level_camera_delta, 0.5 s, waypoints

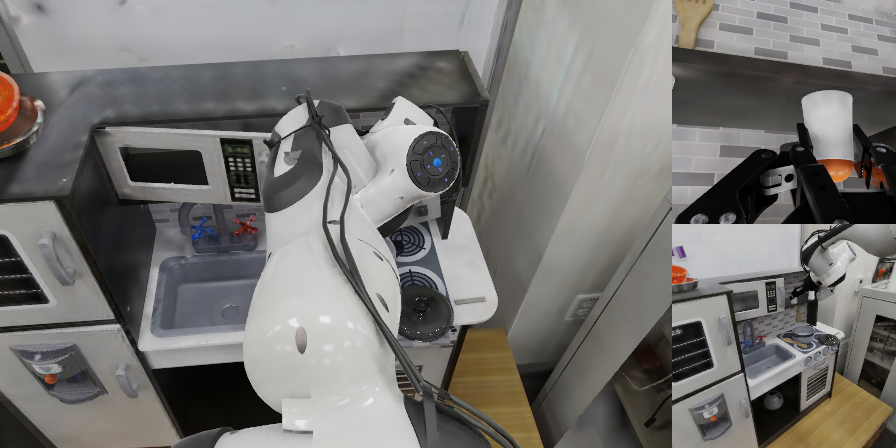R 23 619 710, -25 64 73, -95 0 -33, 33. Camera 858, 0 74 67, 100 0 0

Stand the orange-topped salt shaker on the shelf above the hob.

R505502508501502501467
